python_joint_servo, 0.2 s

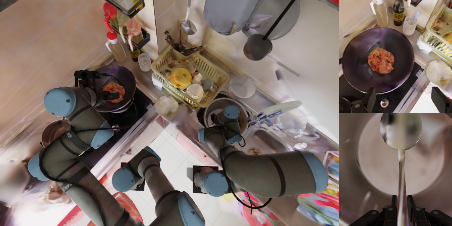R joints -82 -99 -144 -27 92 63, 359 -308 -22, 0 0 -100, -81 -58 0, 20. L joints -45 -54 -109 -86 72 40, 375 294 426, 47 0 -88, 2 -100 1, 88. Camera 96 -1 1095, 29 1 -96, 4 -100 0
right.servo_j([-1.425, -1.721, -2.514, -0.479, 1.597, 1.091])
right.gripper.move(0.020)
left.servo_j([-0.793, -0.951, -1.907, -1.500, 1.261, 0.690])
left.gripper.move(0.088)

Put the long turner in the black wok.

right.servo_j([-1.417, -1.610, -2.495, -0.608, 1.597, 1.100])
right.gripper.move(0.000)
